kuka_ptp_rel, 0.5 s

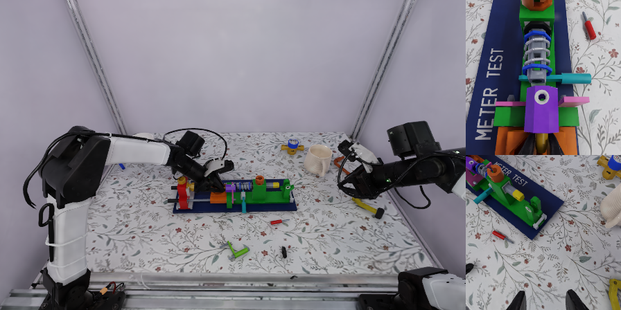R joints 10 57 52 -48 -21 -24, 249 -290 205, 50 44 -74, 66 -75 0, 33. L joints -32 118 79 -24 37 46, 341 63 77, -1 -71 -71, -100 -1 2, 9. Camera -173 6 660, 77 2 -64, 1 -100 -2

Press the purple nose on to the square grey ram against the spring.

R: GRIP(32.4)
L: PTP_REL {A1 -0.07, A2 0.09, A3 0.08, A4 0.11, A5 -0.04, A6 -0.11}
L: GRIP(0.0)
